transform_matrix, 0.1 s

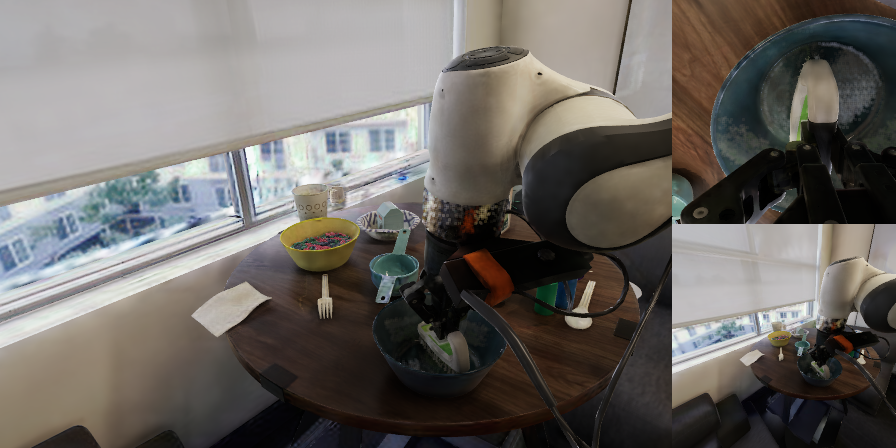R 537 208 70, 16 -10 -98, 47 88 -2, 15. Camera 292 604 423, 69 -61 -39, -69 -72 -9
matrix: -0.868 0.469 0.161 0.537 0.458 0.883 -0.104 0.208 -0.191 -0.017 -0.981 0.070; gripper: 0.015

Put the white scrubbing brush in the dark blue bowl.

matrix: -0.856 0.484 0.182 0.537 0.475 0.875 -0.097 0.211 -0.206 0.004 -0.979 0.063; gripper: 0.000
